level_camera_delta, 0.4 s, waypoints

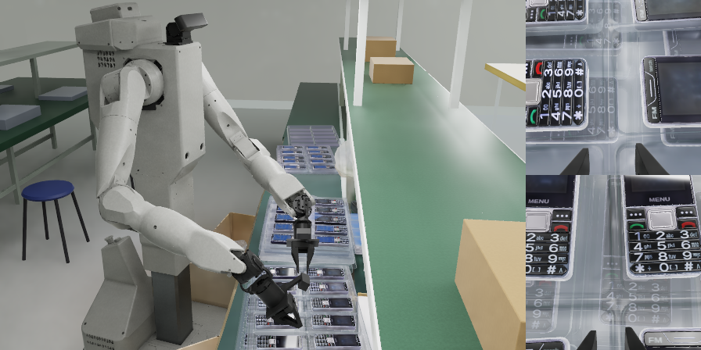R 91 837 1162, 64 77 -1, -2 1 -100, 15. L 124 836 1431, -2 70 -71, -100 0 4, 25. Camera 920, 0 34 94, 100 0 0

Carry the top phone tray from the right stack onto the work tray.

R498515498499501500501 L504519503500500500501
